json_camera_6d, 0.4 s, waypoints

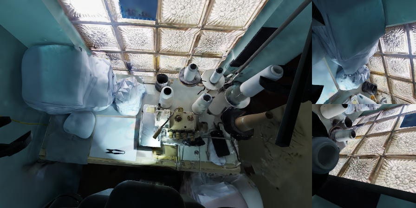R 403 -109 561, -56 -47 68, 76 -61 20, 58. L -444 67 523, 39 -47 79, 88 45 -17, 94. Camera 865, 0 -32 -95
{"right": {"position": [0.403, -0.109, 0.561], "rotation": [-0.323, -0.631, -0.705, 0.763, -0.614, 0.200], "gripper": 0.058}, "left": {"position": [-0.444, 0.067, 0.523], "rotation": [0.270, -0.760, -0.592, 0.879, 0.445, -0.170], "gripper": 0.094}}

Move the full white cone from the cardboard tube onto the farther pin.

{"right": {"position": [0.401, -0.089, 0.626], "rotation": [-0.332, -0.635, -0.698, 0.757, -0.621, 0.204], "gripper": 0.018}, "left": {"position": [-0.444, 0.067, 0.523], "rotation": [0.270, -0.760, -0.592, 0.879, 0.445, -0.170], "gripper": 0.094}}
